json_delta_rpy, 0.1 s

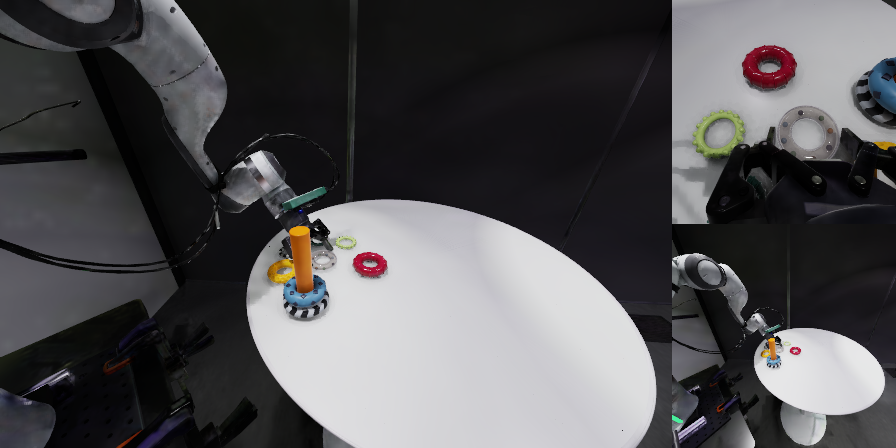R 602 11 15, 12 -70 -71, -98 -18 0, 88. Camera 255 -416 428, 60 64 -48, 72 -69 -2

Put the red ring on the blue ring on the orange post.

{"arm": {"position": {"x": 13.8, "y": -6.4, "z": 9.3}, "rotation": {"roll": 2.7, "pitch": 0.0, "yaw": -1.7}}}
